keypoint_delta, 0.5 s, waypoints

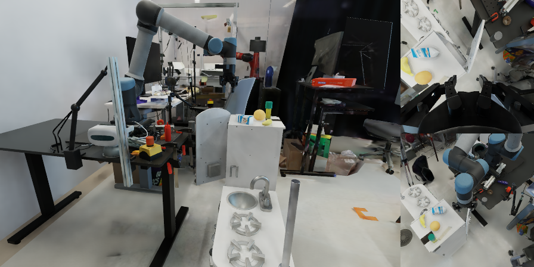R 173 158 1357, -1 100 0, -67 -1 74, 58. Camera 974, 0 31 95, 100 0 0

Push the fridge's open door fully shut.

R333573510487501485513501515
